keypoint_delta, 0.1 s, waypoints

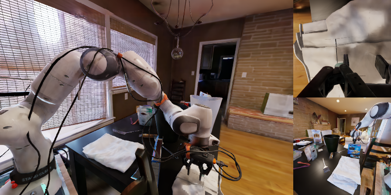R 239 484 495, -1 100 -4, -82 1 58, 50. Camera 537, 0 21 98, 100 -2 0

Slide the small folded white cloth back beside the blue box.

R511530502506500506498498511
